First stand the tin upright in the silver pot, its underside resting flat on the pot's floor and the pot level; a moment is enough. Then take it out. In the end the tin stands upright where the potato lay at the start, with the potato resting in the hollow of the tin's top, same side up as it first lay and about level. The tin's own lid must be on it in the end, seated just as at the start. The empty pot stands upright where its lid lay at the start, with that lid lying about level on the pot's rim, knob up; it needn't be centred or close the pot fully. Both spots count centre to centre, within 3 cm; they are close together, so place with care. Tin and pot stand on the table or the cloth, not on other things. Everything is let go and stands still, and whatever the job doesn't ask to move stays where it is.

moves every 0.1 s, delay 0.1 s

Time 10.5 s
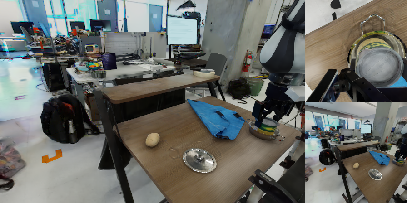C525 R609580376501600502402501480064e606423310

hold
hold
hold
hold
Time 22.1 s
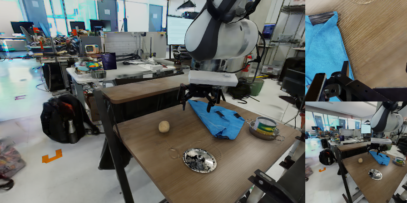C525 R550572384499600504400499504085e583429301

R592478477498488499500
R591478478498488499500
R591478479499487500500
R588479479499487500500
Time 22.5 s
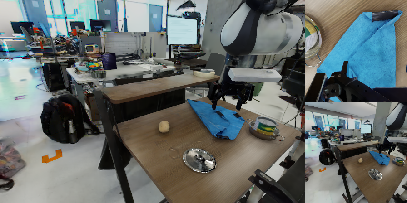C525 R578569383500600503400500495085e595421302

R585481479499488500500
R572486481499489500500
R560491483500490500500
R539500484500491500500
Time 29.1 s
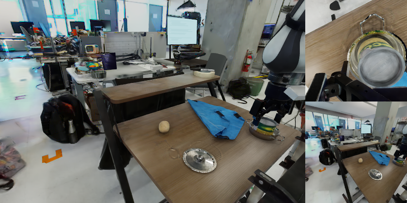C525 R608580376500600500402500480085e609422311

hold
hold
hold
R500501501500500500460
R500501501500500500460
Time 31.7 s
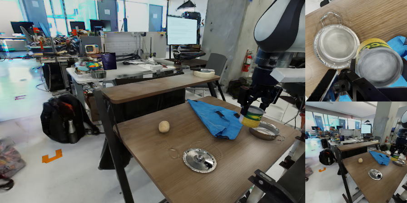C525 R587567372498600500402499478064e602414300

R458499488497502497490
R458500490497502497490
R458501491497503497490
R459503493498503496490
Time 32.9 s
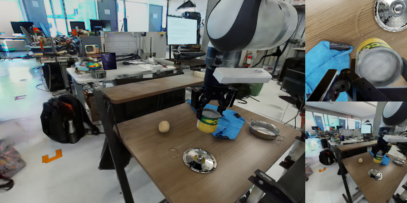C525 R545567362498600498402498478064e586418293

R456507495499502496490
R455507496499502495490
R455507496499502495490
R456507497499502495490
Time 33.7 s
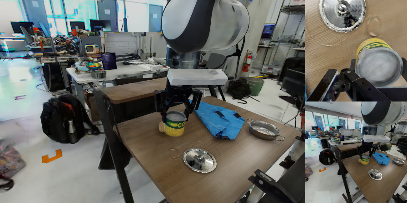C525 R518567357498600498402498478064e576426290

R458514502502502497490
R466515503502503497490
R477521506502503497490
R486524508502502497490
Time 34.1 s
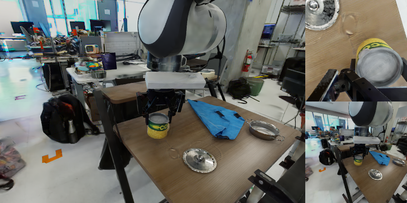C525 R505569356497600499402497479064e571431289

R491525509502502498490
R493523508502502498490
R492520508502502499490
R494517506501502499490
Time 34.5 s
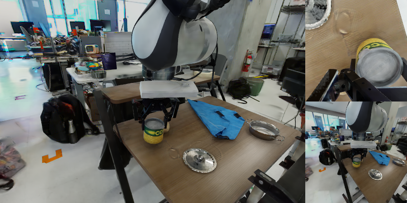C525 R503575356498600500402498478064e569436290

R496515505501502498490
R498514504500503498490
R499511503500503498490
R500511502500503498490
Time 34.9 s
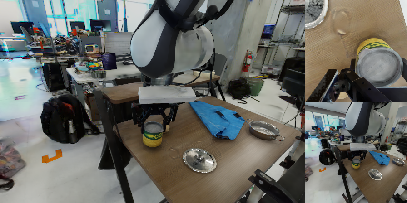C525 R503578357498600500402498478064e568439291

R500510501500502498490
R500509501500502498490
R499507502500502498490
R499506503500502498490
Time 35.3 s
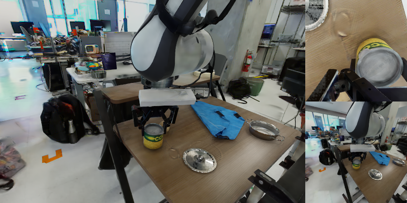C525 R503580356499600499402498478064e567440291

R498505503501502498490
R499504503500502498490
R499504503500502498490
R500504502
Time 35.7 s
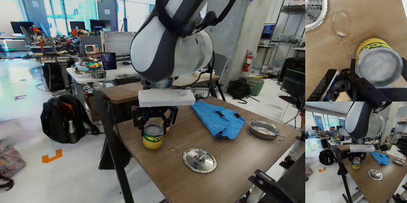C525 R503580357498600500402498479064e567441291

R500503501
R501502500
R501502500
R502502499
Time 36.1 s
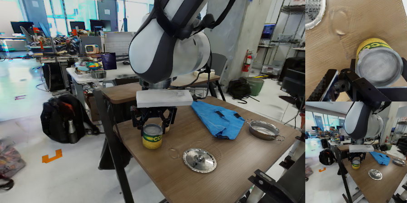C525 R502581357500600500402500480064e567442292

R502502499
R502502499
R502502499
R502502499
R502502499
R502502499
R503501498500500499520
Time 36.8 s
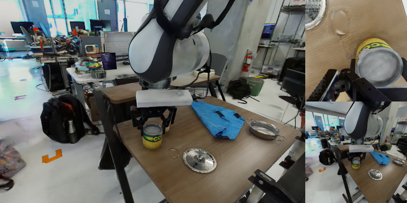C525 R502581357500600500402500480064e567442292

R503500498500500499520
R505489496499500498520
R506475495499500498514
R505465500499500499506
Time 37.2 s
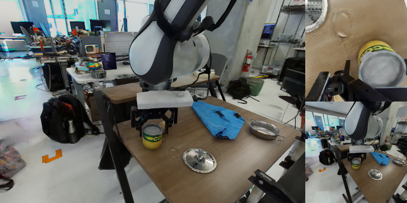C525 R503582356501600499402501480082e567442292

R505458504
R510461513500503500500
R515467519500506500500
R523482534501514501500
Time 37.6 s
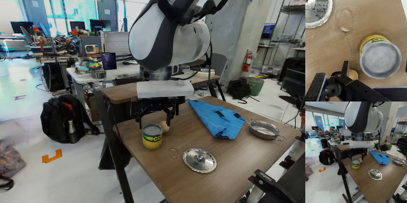C525 R505574360502600498402502482085e569439293

R528495547501522501500
R523508548502524502500
R514519545503524504500
R502527530502518504500
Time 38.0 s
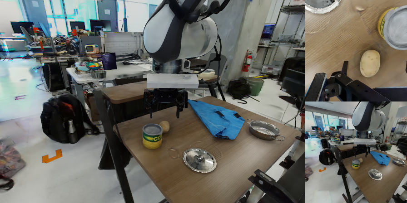C525 R515575373502600499400502504085e571441297

R493531517503513504500
R489527508502508503500
R489520503502504502500
R489509503502502502500
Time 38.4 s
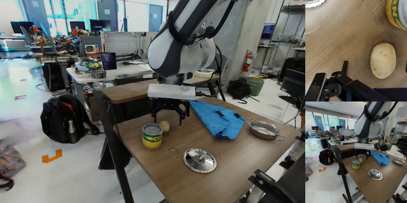C525 R516585376502600498401503513085e571448300

R488500505502502503500
R488494505502501503500
R489492505502501503500
R490492504502501503500
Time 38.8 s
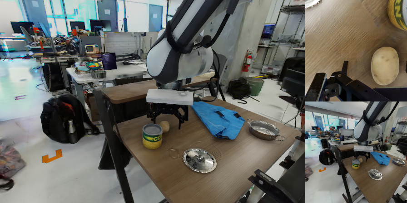C525 R516588376503600498401503514085e570451300

R491492503502501503500
R493494502
R496495502
R499496501
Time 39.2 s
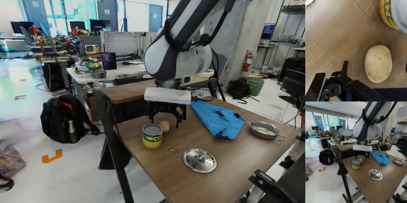C525 R514587377500600499401501515085e570451300

R501497501
R503498500
R503498499
R503499498
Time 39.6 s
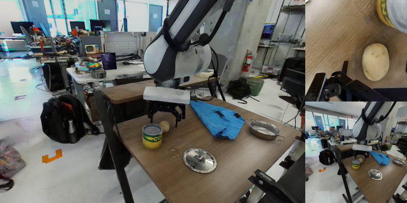C525 R513586377500600500401500516085e569451300

R502499498
R502499497
R501498498
R501498498
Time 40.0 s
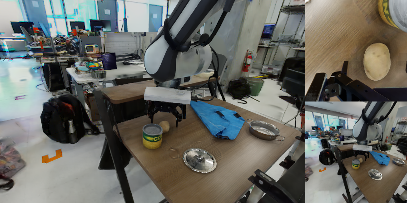C525 R513586377500600500401500515085e569451300

R500498498
hold
hold
hold
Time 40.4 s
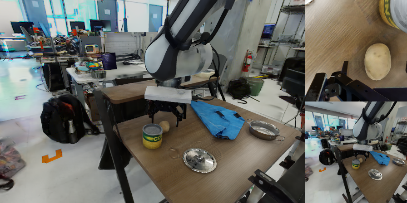C525 R514586377500600500401500515085e569450299

hold
hold
R499501501499500500460
R499501501499500500460
R499501501499500500460
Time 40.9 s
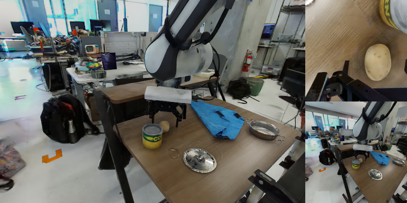C525 R514586377500600500401500515077e569450299

R499501501499500500460
R499501501499500500460
R499501501499500500460
R499501501499500500460
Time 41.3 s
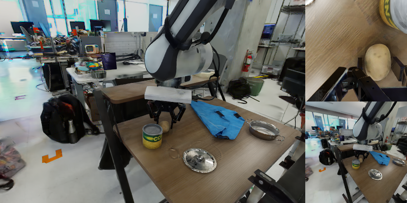C525 R514586377500600500401500515036e570450299

R499501501499500500464
R500501500499500500470
R500501500500500500470
R500501500500500500470
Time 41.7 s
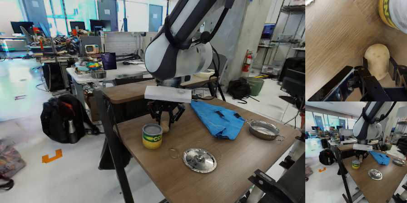C525 R514585377500600500401500515030e570450300

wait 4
R503487497499500499490
R506474494498500497490
R505452494498500498490
R504433495
R499433493502498499490
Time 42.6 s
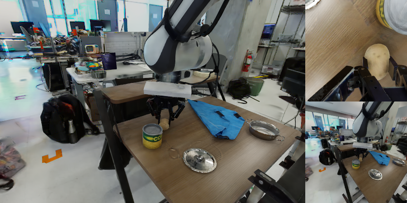C525 R513580376500600498401500515030e570447299

R496441488503495500490
R491462474504491500490
R488480463504489499490
R489492461504489499490
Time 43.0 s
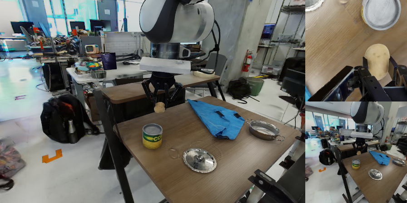C525 R507564373497600499400497509030e572437295

R488500460504490499490
R490503464504492499490
R493504469503493499490
R498501479503495499490
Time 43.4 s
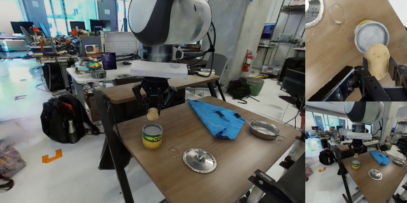C525 R501565363498600499400498501030e570435291

R502504487503497500490
R505506494503498500490
R507509496503499500490
R506509498503499500490
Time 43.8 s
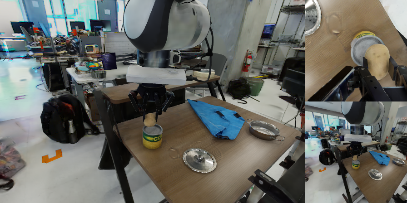C525 R500568358498600498400498498030e569435289

R505510499503499499490
R505510499503499499490
R504511500503499499490
R504508501503499499490
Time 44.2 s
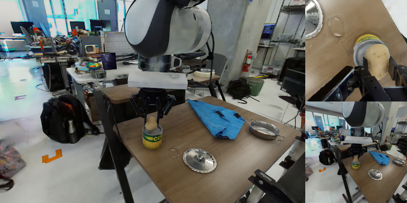C525 R501570357499600498400499498030e568436289

R504508501503499499490
R504507501
R503505501503499499490
R502504502503499500490
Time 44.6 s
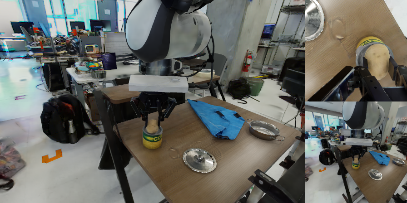C525 R502572356500600497400500498030e568437289

R501502503503499500490
R501501503503500500490
R501501503503500500490
R501501503503500500490
R501501503503500500490
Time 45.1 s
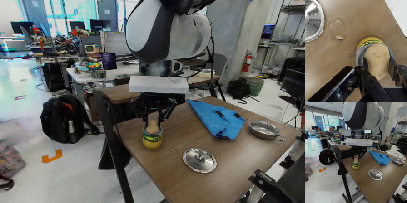C525 R502573357500600498400500498030e568437289

R502501501
R502501500
R502500499
hold
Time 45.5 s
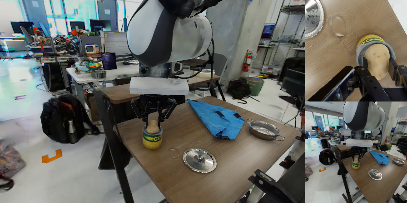C525 R502573357500600500400500497030e568437289

R501499499
R501498499
R500498499
R500498499
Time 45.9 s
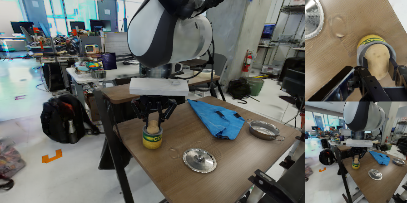C525 R502573357500600500400500498030e568437289

R500498499
R500498499
R500498499
R500498499
R500498499
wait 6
R502500499500500499540
R503499498499500499540
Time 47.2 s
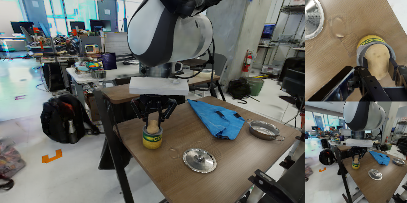C525 R502573357500600500400500498030e568436289

R504486497499500498540
R505472496498500498540
R506465496499500499538
R508463497500500500530
